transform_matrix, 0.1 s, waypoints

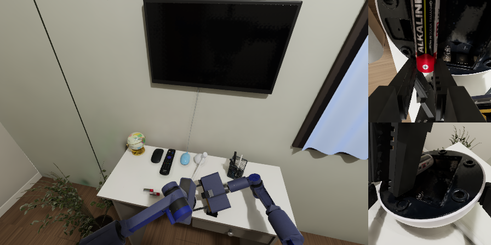R 461 -56 46, -11 93 -35, 85 27 45, 80. L 430 -49 49, 30 -28 -91, 91 -22 36, 13. Base. Camera 40 -3 783, 80 -2 -60, -2 -100 1
right matrix: -0.514 0.851 -0.111 0.461 0.246 0.270 0.931 -0.056 0.822 0.451 -0.348 0.046; gripper: 0.080
left matrix: 0.301 0.907 0.296 0.430 0.935 -0.219 -0.279 -0.049 -0.188 0.361 -0.914 0.049; gripper: 0.013
base: 0.000 0.000 0.000

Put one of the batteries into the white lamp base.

right matrix: -0.509 0.853 -0.116 0.459 0.245 0.272 0.931 -0.057 0.825 0.446 -0.348 0.046; gripper: 0.066
left matrix: 0.299 0.907 0.297 0.431 0.936 -0.219 -0.275 -0.048 -0.185 0.360 -0.914 0.048; gripper: 0.000
